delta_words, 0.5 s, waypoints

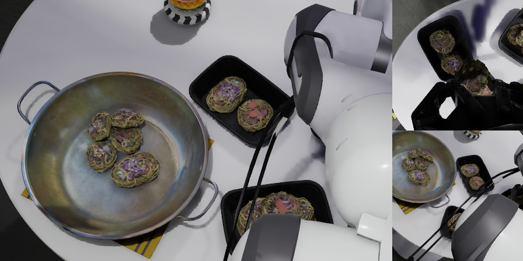R 272 938 551, 1 100 3, -78 2 -62, 56. Camera 1105, 0 88 47, 100 0 0

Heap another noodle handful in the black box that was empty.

R right 51 down 27 away 18 tipnear 1 cw 1 tipright 1 close 39
